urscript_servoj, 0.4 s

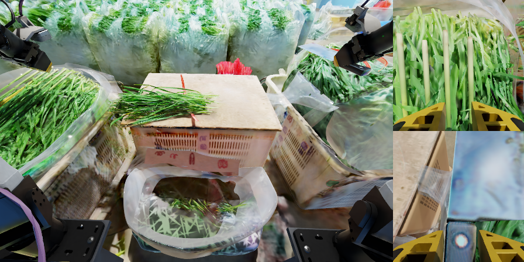R joints -24 105 97 -47 -22 -36, 452 -435 216, 63 13 -77, 30 -95 8, 25. L joints 32 114 108 -58 16 40, 430 516 188, 49 -1 -87, -18 -98 -9, 18. Camera -73 -1 404, 72 2 -69, 4 -100 0
servoj([-0.4221, 1.8342, 1.6858, -0.8262, -0.3922, -0.6349]) # right
rq_move(185) # right
servoj([0.5573, 1.9954, 1.8853, -1.0153, 0.2749, 0.6966]) # left
rq_move(206) # left

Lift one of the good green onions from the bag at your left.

servoj([-0.5277, 1.9005, 1.8693, -0.9318, -0.3277, -0.6519]) # right
rq_move(255) # right
